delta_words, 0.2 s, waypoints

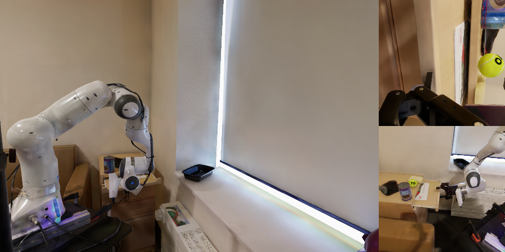R -421 521 1227, -41 33 85, -11 -94 31, 86. Camera 518, 0 12 99, 100 -2 0

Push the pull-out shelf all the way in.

R left 33 down 6 away 68 tipaway 16 ccw 2 tipleft 6
